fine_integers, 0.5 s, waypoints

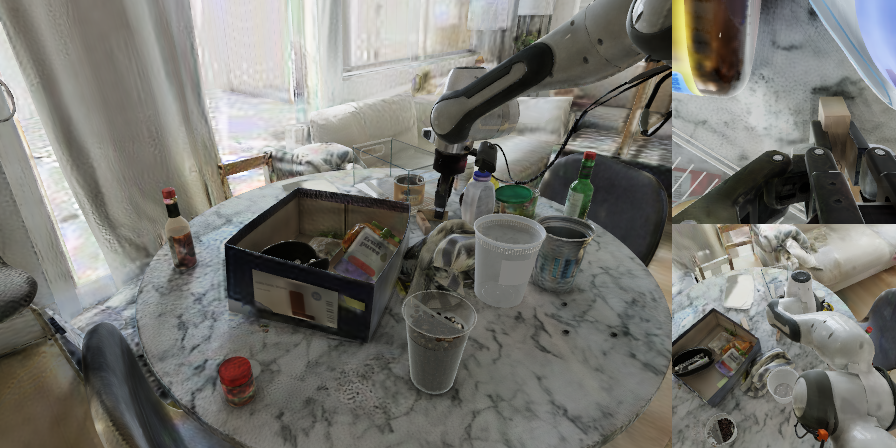R 717 -256 22, 8 4 -100, -51 86 0, 14. Camera 120 519 491, 71 -53 -46, -62 -79 -3
71743,-25571,2215,-8099,29429,317,1436

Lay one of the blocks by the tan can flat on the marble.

70773,-25032,7834,-7942,29311,-234,0
